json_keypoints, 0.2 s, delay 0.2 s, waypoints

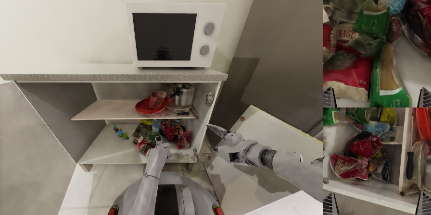R 391 -256 412, 82 20 -53, 52 12 85, 119. L 526 45 103, 59 13 -80, 26 -97 3, 119. Base. Camera 38 24 813, 86 -1 -51, -1 -100 0
{"right": {"points": [292.3, -279.8, 475.8, 354.8, -264.6, 352.9, 427.1, -247.3, 470.6]}, "left": {"points": [455.9, 29.8, 199.1, 544.2, -21.6, 105.4, 508.5, 112.5, 101.1]}, "base": [0.0, 0.0, 0.000]}

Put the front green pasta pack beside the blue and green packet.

{"right": {"points": [292.5, -280.2, 475.8, 354.5, -265.7, 352.4, 427.4, -247.7, 470.5]}, "left": {"points": [455.8, 2.3, 194.3, 539.7, -49.7, 96.9, 508.3, 85.8, 96.8]}, "base": [-1.1, 0.4, 0.000]}
